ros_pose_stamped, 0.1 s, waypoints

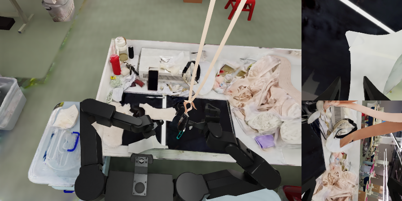R 343 -296 326, 94 1 -35, 35 -1 94, 99. L 325 -9 54, 0 -2 -100, -87 -49 1, 30. Camera -104 -29 1082, 55 1 -83, 6 -100 2
right_pose: {position: {x: 0.3427, y: -0.2958, z: 0.3264}, orientation: {x: 0.581, y: 0.580, z: 0.409, w: 0.398}}
right_gripper: {position: 0.0991}
left_pose: {position: {x: 0.3247, y: -0.0091, z: 0.0539}, orientation: {x: 0.864, y: -0.504, z: 0.006, w: 0.008}}
left_gripper: {position: 0.0298}

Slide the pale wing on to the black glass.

left_pose: {position: {x: 0.3271, y: -0.0078, z: 0.0535}, orientation: {x: 0.866, y: -0.500, z: 0.005, w: 0.002}}
left_gripper: {position: 0.0297}
